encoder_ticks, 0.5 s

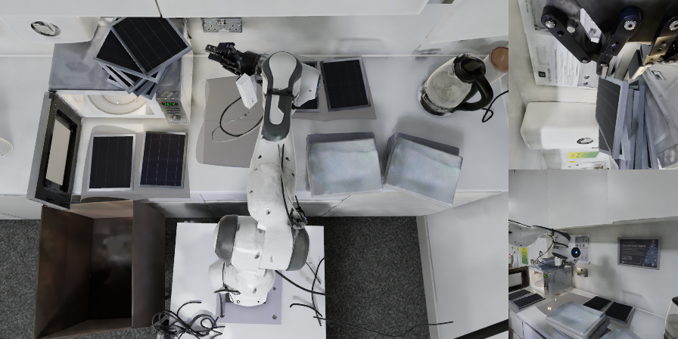R joints 28 -8 -36 -118 81 110 -18, 602 130 399, 38 90 -19, -8 -18 -98, 34. Camera -14 3 1410, 25 -1 -97, 3 -100 2
2367,1954,1644,709,2970,3299,1838,34

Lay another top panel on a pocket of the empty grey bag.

2375,1969,1642,714,2994,3298,1823,33
